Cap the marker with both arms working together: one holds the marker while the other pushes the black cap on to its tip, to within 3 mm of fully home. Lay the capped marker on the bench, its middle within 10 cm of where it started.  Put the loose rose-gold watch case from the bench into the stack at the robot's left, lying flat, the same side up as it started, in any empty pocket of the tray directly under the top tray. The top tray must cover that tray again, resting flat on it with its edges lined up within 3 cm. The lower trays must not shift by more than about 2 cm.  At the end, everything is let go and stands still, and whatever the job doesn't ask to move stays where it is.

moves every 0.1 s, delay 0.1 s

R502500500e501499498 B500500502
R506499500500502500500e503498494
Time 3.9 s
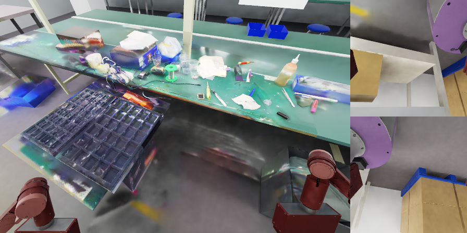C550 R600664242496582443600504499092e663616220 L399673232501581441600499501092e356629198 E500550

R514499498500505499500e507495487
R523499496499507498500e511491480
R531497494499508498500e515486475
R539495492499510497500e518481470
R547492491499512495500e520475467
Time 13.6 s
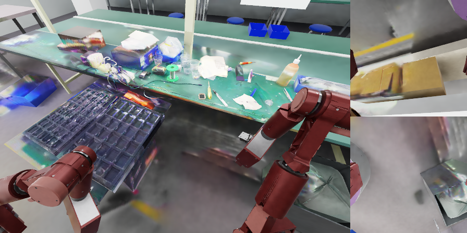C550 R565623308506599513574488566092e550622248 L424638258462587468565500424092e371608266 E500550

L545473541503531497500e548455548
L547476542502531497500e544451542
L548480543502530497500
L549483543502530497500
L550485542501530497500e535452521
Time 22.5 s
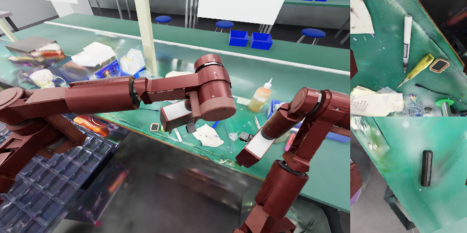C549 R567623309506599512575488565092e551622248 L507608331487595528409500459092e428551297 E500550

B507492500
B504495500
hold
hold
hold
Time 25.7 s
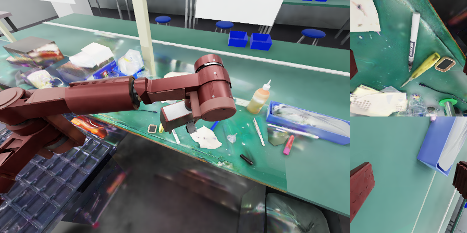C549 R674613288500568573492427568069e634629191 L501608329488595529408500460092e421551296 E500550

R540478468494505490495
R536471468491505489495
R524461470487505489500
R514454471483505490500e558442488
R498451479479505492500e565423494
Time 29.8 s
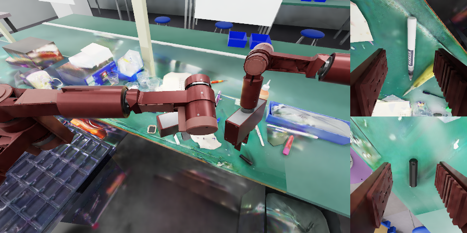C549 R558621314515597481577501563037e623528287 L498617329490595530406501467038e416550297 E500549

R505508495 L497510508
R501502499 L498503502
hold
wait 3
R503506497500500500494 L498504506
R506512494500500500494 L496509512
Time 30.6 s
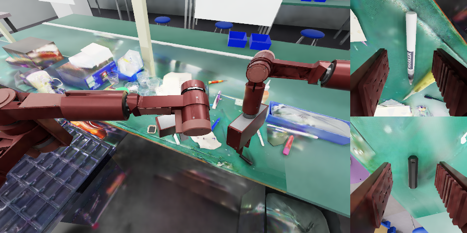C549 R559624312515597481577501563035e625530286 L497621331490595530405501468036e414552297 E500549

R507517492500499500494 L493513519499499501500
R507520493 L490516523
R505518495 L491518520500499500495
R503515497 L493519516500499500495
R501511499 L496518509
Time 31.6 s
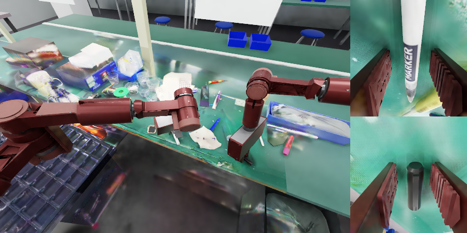C549 R562635308515597481577501564028e628534286 L493635343489595529406500466032e413559297 E500549

hold
hold
R500501500500500500472 L501500500500500500468
R500501500500500500472 L500499500500500500468
R500500500500500500487 L500500500500500500489
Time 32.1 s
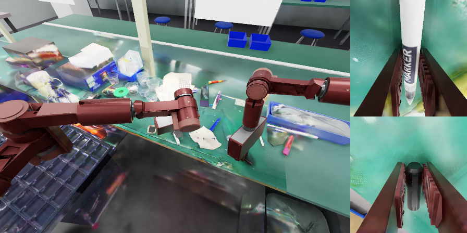C549 R562636309515597481577501564014e628534286 L493635343490595529406500467011e413559297 E500549

R500498500500500500487 L500500500500500500489
R500500500499500500487 L500500500500500500489
R500489500 L500490500
R500478500 L500480500
R499473510501508500490 L508473498500507500490
R497471520501515500490 L515471495500513500490
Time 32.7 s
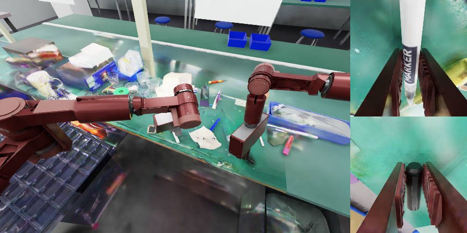C549 R562629309514597480580501560014e627532286 L493629343490595529405499470011e413557297 E500550

R496482529500522501490 L523481493500520499490
R495494535500527501490 L529492491500525499490
R495499537500529500490 L531497490500526500490
R494500536500529500490 L532499490500526500490
R494500536500528500490 L531499489500526499490
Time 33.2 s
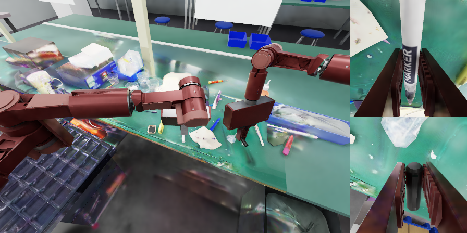C549 R561624326504597477598501520014e624532287 L506624339502595531400499510011e415553297 E500549

R495500537500528500490 L531499489500526499490
R494500537500529501490 L531499490500526500490
R494500536500529501490 L532499489500527500490
R494500536499528500490 L529499492500524499490
R493500537500528500490 L527499494500520499490
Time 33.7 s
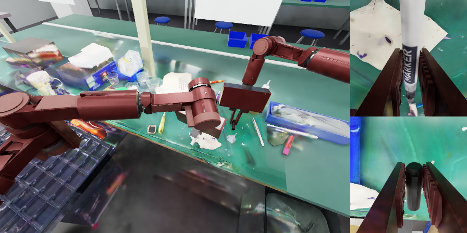C549 R558624348490597478592501461014e616537291 L524623332518595525420500561011e420554296 E500549

R492500534500528500490 L515500497500510500490
R491499532500527501490 L505500499
R487500511500515501490
R484500492500505500490
R490500492
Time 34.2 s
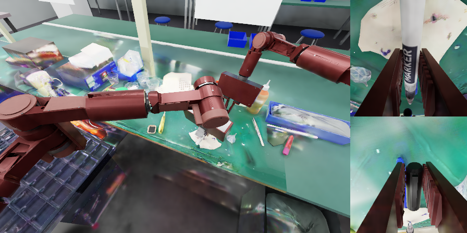C549 R553624358483597483573501431014e609539293 L528623331521595523426500568011e423554295 E500549

R498500498
hold
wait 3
R498499497
R497500495
R492500491
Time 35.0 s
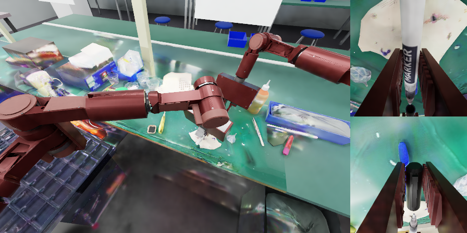C549 R550623356482597483572501431014e609539293 L528623331521595523426500568011e423554295 E500549

R489500487
R488499487
R488499489
R488500491
R488500493
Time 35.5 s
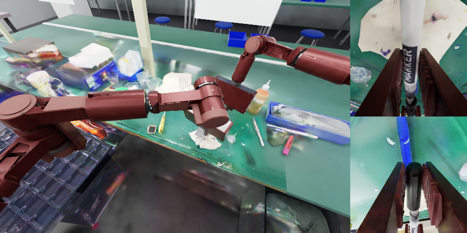C549 R544623350482597483572501431014e611538292 L528623331521595523426500568011e423554295 E500549

R491500494
R494500494
R498500493
R501499493
R502499493
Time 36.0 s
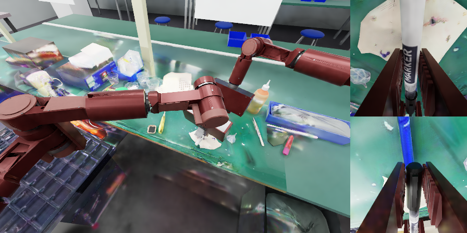C549 R542624347483597483572501431014e612537292 L528623331520595522426500568011e423554295 E500549

R503500492
R498500496
R493500499
R490500499
R488500499
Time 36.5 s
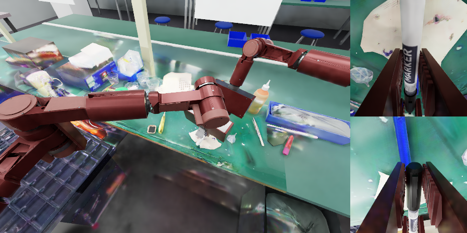C549 R540623345483597483572501431014e614537292 L528623331521595523426500568011e424554295 E500549

R493500495
R498500491
R500499490
R500499491
R498500496
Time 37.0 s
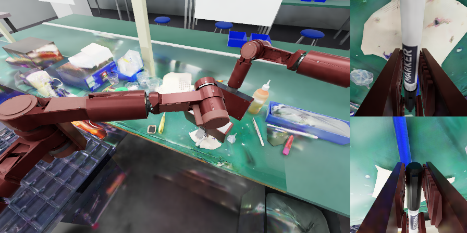C549 R539624343483597484571501430014e614537291 L528624330521595522427500568011e424554295 E500550

R495500500
R499500504
R505499507
R504499504
hold
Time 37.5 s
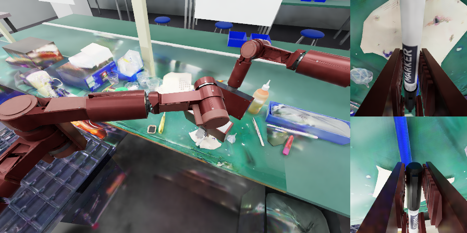C549 R540623343483597483572501430014e614537292 L528623331521595522426500568011e424555295 E500550

hold
hold
R499500500500500500523
R500500500500500500523
R500500500500500500511
hold
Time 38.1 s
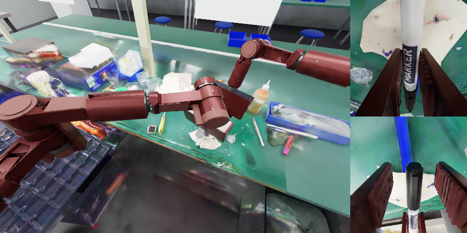C549 R540623344483597483572501431036e614536291 L528623331521595523426500568011e423555295 E500550

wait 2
R502492503
R505484505
R514480493502498499500
R522480479503496497500
R528485467504494496505 L492501505500498500490
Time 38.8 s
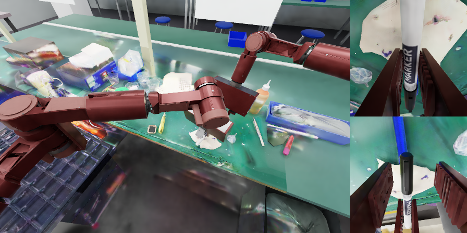C549 R542617341484597484574501433036e617533289 L528623331521595523426500568011e423555296 E500550

R530492458506493496505 L484502510500495500490
R531494456506493496505 L475503515500492500490
R532494456506493496500 L471504518500491500490
R531494456506493496500 L469504520500491500490
R531494456506493496500 L469504520500491500490
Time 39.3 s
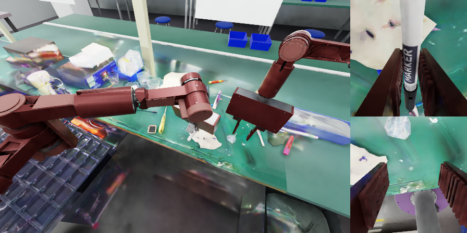C549 R558613318493599492582501443043e637523277 L517624339518595525418500558011e416555297 E500550

R530498458506493496506 L469504520500490500490
R528502460506494497506 L468504520500490500490
R517515476503497498500 L472507517500492500490
R506527492 L476511515500493500490
R501519498e502511503 L486517508500496500490
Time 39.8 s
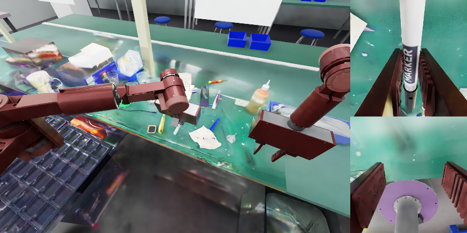C549 R570618301499600500587501450049e651519265 L501627350513595528409500542011e405557298 E500550

R500505499e502506501 L496520502
L499517500
L500513500
L500507500
L500502499
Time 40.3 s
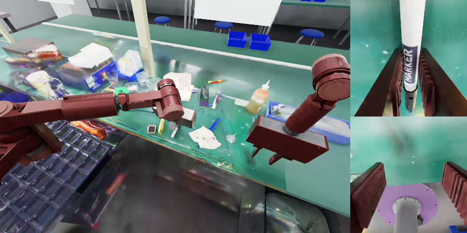C549 R570619300499600500587501451049e650521266 L499634350513595528409500542011e404560298 E500550

hold
hold
L500500500500499500523
L500501500500499500523
L500501500500500500511
